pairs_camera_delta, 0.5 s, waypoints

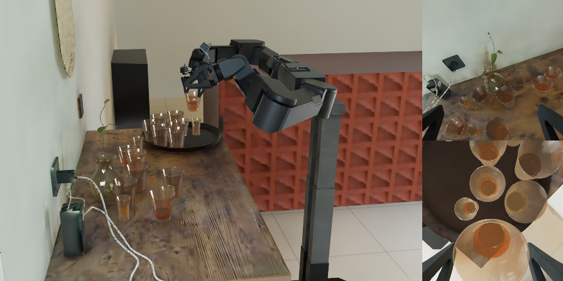R -81 -210 2212, -21 98 7, -78 -21 59, 75. L -70 -180 1599, -93 37 3, 1 -4 100, 99. Camera 737, 0 -94 -34

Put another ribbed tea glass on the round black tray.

R: position x=+1 y=-1 z=+6 rotation rx=-0.4 ry=+1.1 rz=+0.5 grip=-10
